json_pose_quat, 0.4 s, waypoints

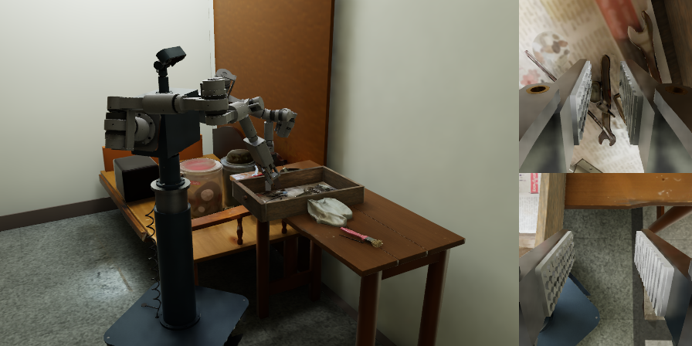R 419 -37 200, 29 31 -90, 74 -67 0, 41. L 294 265 58, -1 0 -100, -35 94 0, 19. Camera 929 -1619 846, -32 88 -34, 94 34 0
{"right": {"position": [0.419, -0.037, 0.200], "rotation": [0.087, -0.892, -0.396, -0.200], "gripper": 0.041}, "left": {"position": [0.294, 0.265, 0.058], "rotation": [0.003, 0.178, -0.984, -0.001], "gripper": 0.019}}

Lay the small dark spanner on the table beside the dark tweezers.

{"right": {"gripper": 0.043}, "left": {"position": [0.295, 0.265, 0.019], "rotation": [-0.001, 0.186, -0.983, 0.000], "gripper": 0.021}}
